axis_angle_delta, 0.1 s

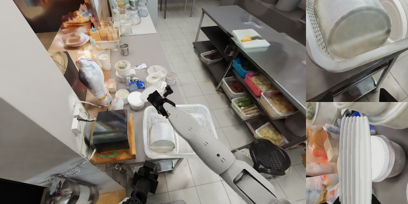R 688 -24 270, 83 23 -51, -34 -52 -78, 23. L 315 34 202, 71 -40 -58, -49 -87 -1, 40. Base. Head -8 53. Camera 166 49 896, 60 -9 -79, -15 -99 0

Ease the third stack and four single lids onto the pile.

right position: 1.6 1.1 -0.8; rotation: 0.86 0.03 -0.52 3.2; gripper: 1.8
left position: 0.0 -0.1 0.1; gripper: 4.0
base: 0.0 0.0 0.0
head: 0.0 -0.2
